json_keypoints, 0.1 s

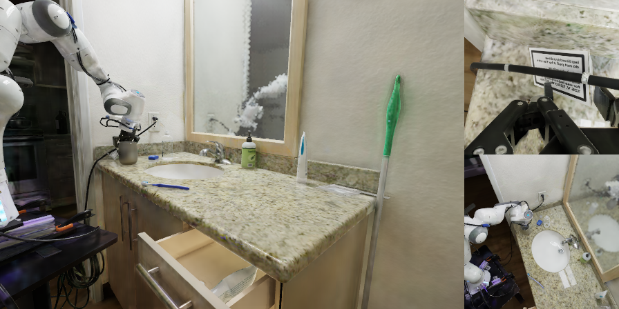R 629 185 49, 13 49 -86, 97 -25 0, 49. Camera -271 -842 240, 91 39 -16, 40 -92 2
{"arm": {"points": [613.0, 126.6, 152.5, 595.5, 194.1, 48.9, 662.4, 176.5, 49.2]}}

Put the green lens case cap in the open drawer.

{"arm": {"points": [615.1, 129.9, 147.4, 597.7, 197.5, 43.8, 664.7, 179.9, 44.3]}}
